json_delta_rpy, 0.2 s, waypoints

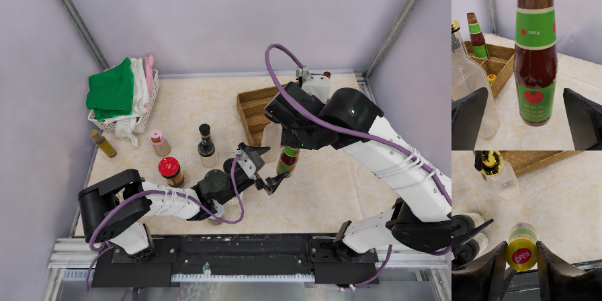R 230 -136 318, 66 -10 -75, -14 -99 1, 32. L 213 -96 216, 52 -84 16, -85 -53 -1, 88. Camera -110 22 860, 49 3 -87, 0 -100 -4

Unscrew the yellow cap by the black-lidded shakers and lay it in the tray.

{"right": {"position": {"x": 4.7, "y": -5.4, "z": 5.0}, "rotation": {"roll": -1.0, "pitch": -2.1, "yaw": -1.3}, "grip": 0.18}, "left": {"position": {"x": -6.0, "y": 4.4, "z": -2.1}, "rotation": {"roll": 0.1, "pitch": 0.5, "yaw": -1.2}, "grip": 1.00}}
